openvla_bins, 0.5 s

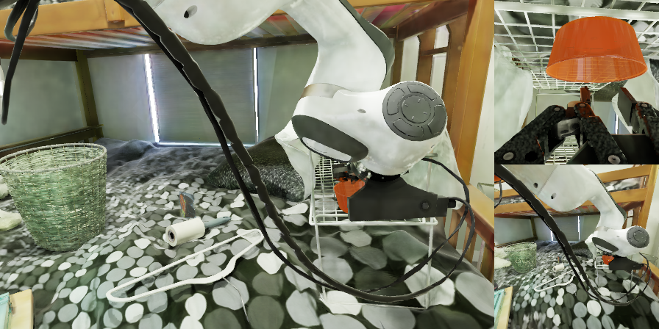R 245 29 659, 19 26 95, -98 8 17, 34. Camera 492, -5 -96 -29

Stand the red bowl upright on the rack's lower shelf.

153 132 122 134 183 173 97
